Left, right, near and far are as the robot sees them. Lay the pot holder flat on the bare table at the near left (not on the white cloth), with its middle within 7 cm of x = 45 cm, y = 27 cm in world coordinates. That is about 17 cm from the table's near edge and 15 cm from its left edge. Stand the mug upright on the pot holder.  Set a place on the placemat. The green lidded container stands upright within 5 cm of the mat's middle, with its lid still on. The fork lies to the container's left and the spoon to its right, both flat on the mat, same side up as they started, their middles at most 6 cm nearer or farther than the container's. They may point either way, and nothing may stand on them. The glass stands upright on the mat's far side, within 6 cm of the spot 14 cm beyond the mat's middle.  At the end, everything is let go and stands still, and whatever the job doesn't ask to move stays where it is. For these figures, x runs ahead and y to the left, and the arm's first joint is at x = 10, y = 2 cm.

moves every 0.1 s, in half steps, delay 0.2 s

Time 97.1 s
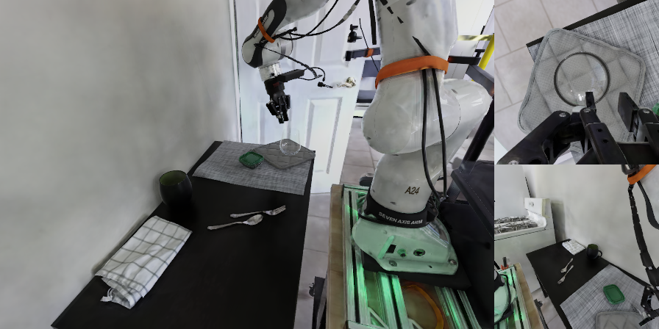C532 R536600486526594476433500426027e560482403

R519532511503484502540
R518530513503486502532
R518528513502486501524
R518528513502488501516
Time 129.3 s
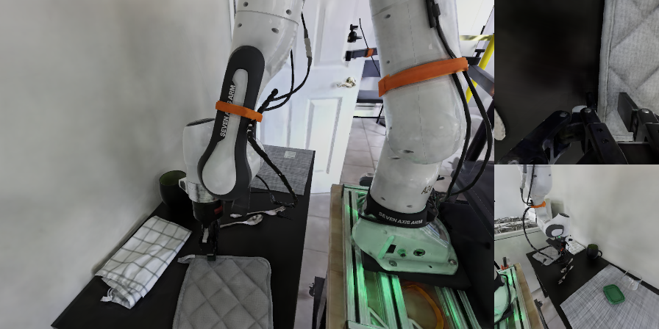C532 R473636352498598479494479402026e537479373

R504498500
R504498500
R504498500
R504498500
R504498500
R503498499
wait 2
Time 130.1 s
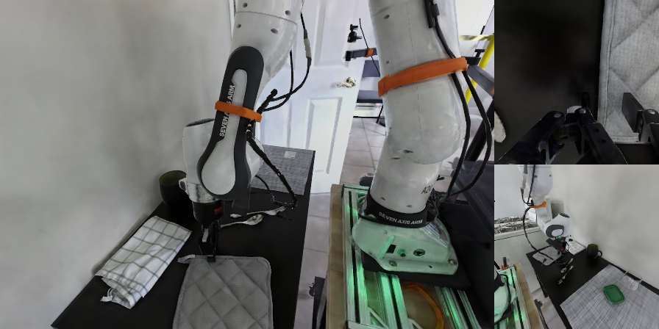C532 R473637352499598479493479403034e537479373

hold
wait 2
R504476505
R505452510
R519426538509492501500
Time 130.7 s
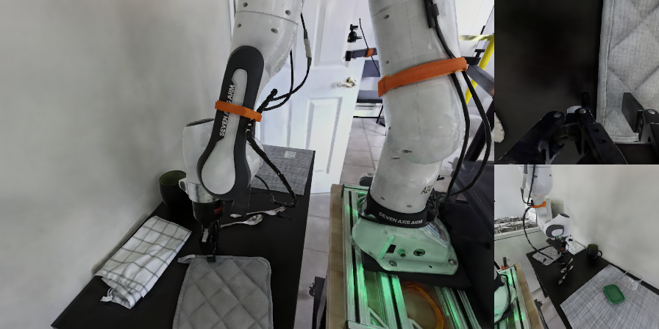C532 R473637352499598478493478403034e538479373

R534406568516484500500
R547412585521482501493
R554422592522482502493
R554438587522482502495
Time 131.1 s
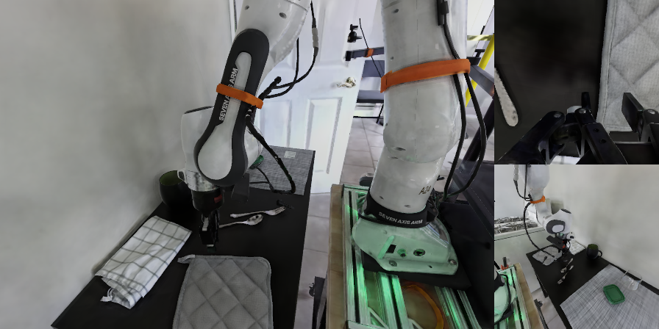C532 R474629357500598480497480402033e544475371

R553460589521482501500
R551476590521482501500
R546488586518482502500
R535492569513486501500
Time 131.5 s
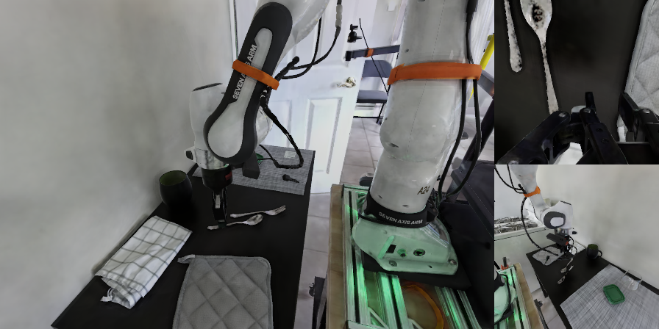C532 R480621369501599489505489401027e555469365

R524508552512488503494
R515518537511490505494
R508524529510490504500
R503528523509494505500
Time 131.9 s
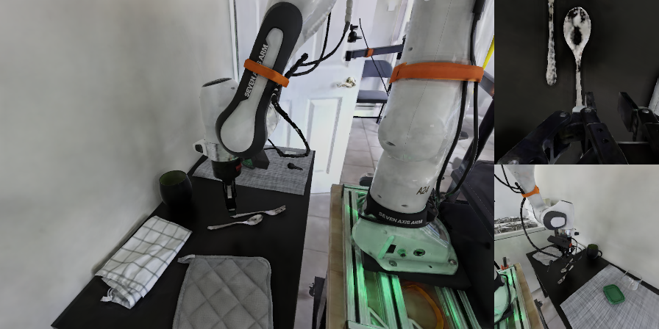C532 R486621378502600494511494401024e557468364

R498528518507498504500
R496528514504500505500
R494528510504500505500
R492526509504500505500
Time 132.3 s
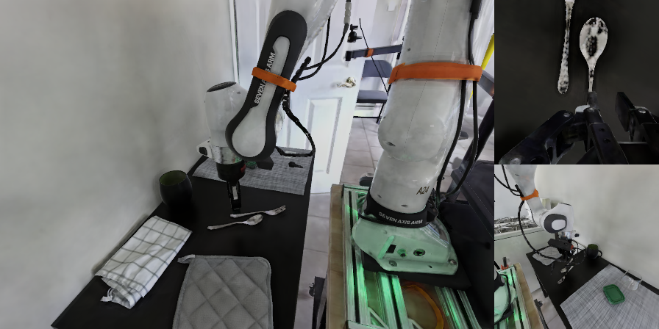C532 R488623381502600498515497401021e557468366

R492526509504500505500
R491520504504500505500
R490514501
R487508499
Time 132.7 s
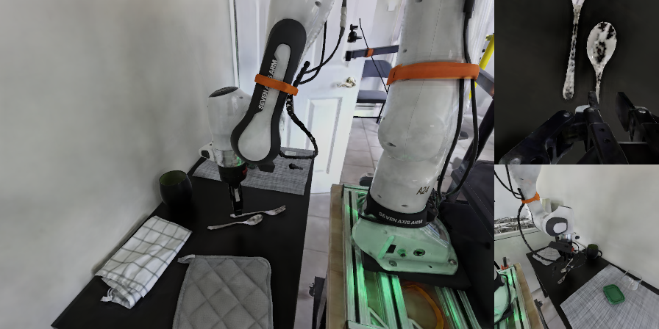C532 R489627383502600499517498401021e554470369

R487506499
R487504499
R487504499
R489504498
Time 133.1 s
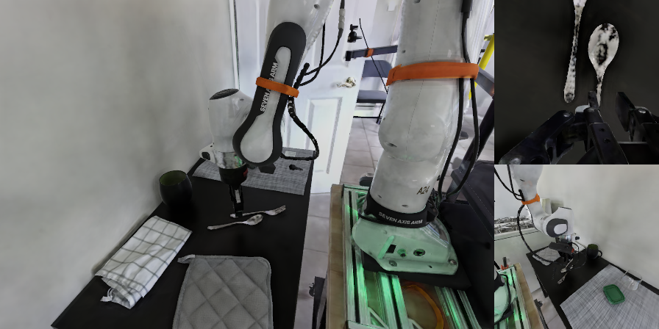C532 R489628383502600499517499401021e553470370

R494504499
R497502501
R499502502
hold
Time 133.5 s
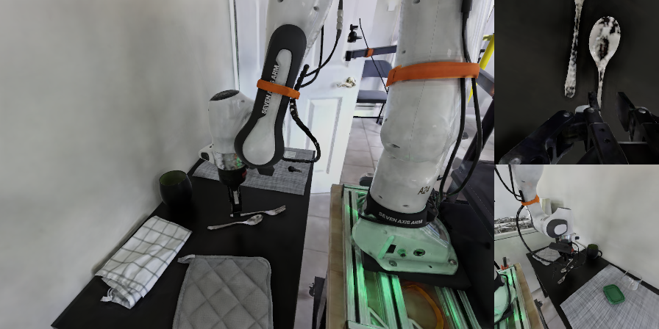C532 R488628383500600500516500401021e553470370

hold
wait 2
R497516498
R492530498
R492534498
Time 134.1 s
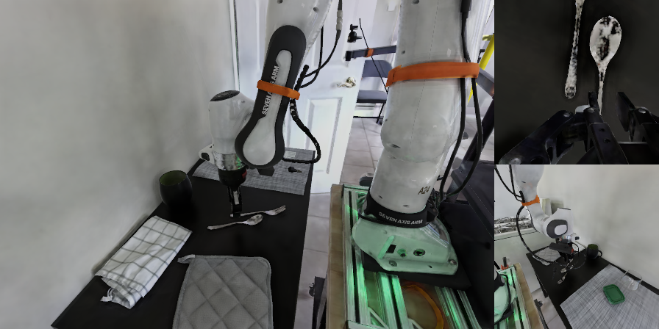C532 R488628383500600500516500401021e552471370

R492538498
R491536499
R491532499
R492528502
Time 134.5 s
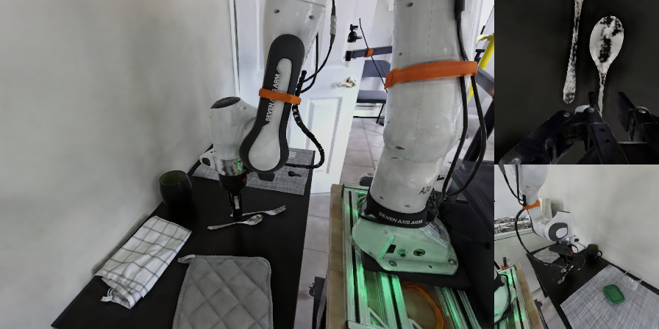C532 R488632383500600501517501401021e549473373

R492524502
R492518502
R492516502
R492514502
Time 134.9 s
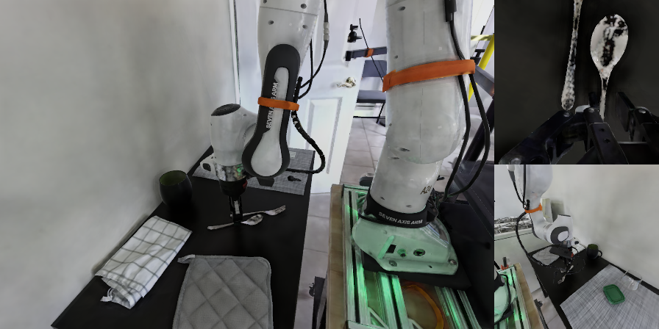C532 R488636382500600500516500401021e545475375

R492512502
R493512503
R493508503
R495508501
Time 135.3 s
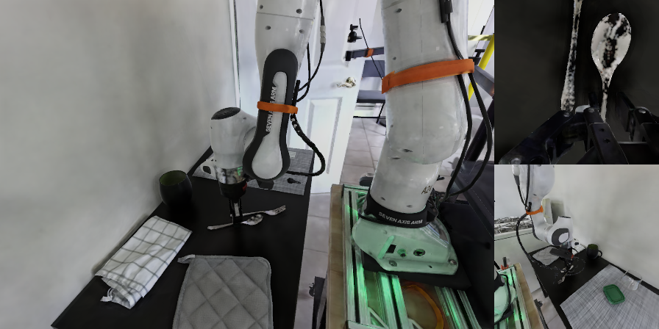C532 R487638382500600500516500401021e543476375

R495504501
R495502501
R493502503
R493500503
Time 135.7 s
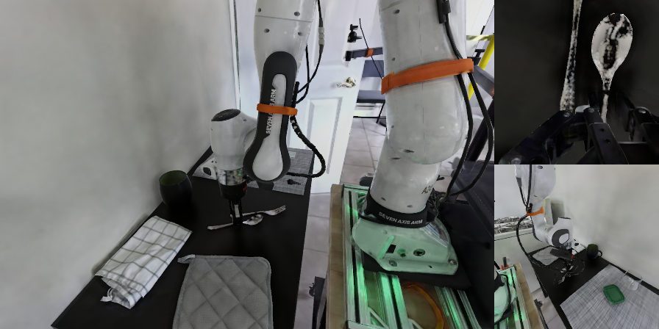C532 R488639382500600500516500401021e542477376

R493500503
R497500501
R499502502500500500479
R500500500500500500479
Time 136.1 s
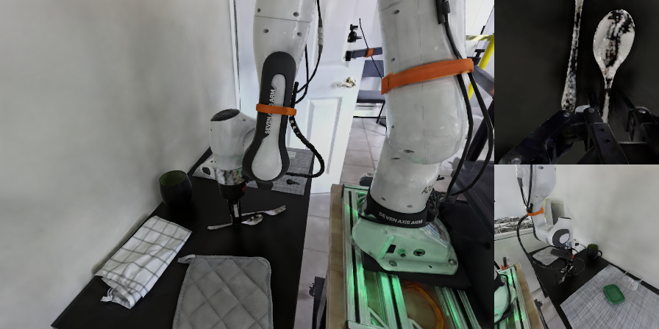C532 R487639383500600500516500401021e542477376

R500500500500500500481
R500500500500500500490
R500500500500500500493
R500500500500500500493
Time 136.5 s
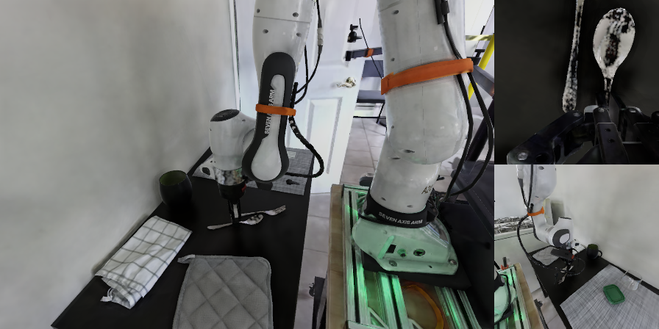C532 R487639383500600500516500401007e542477376

R500500500500500500493
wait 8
R501476503
R503450507
R514420539500506500493
R528392573501510498493
R540394595501510498493
R550406599502508497493
